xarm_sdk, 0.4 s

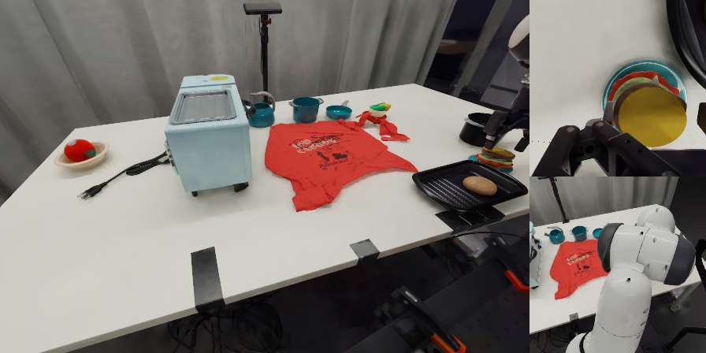R 362 -442 62, -10 13 -99, 50 87 7, 79. Camera 159 382 404, 72 -30 -62, -41 -91 -3
arm.set_servo_cartesian([362.4, -441.6, 62.1, 176.2, -8.5, 150.7])
arm.set_gripper_position(757)

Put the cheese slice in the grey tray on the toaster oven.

arm.set_servo_cartesian([370.6, -447.4, 53.2, 176.4, -7.2, 150.6])
arm.set_gripper_position(755)
